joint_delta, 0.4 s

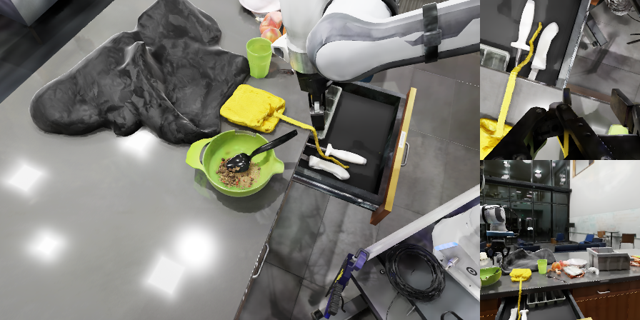R joints 27 -3 8 -122 -1 104 -21, 376 251 194, -21 -19 -96, -82 56 7, 43. Camera 55 621 763, 46 -23 -86, -46 -89 -1

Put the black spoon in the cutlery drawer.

R570713545766378382491499
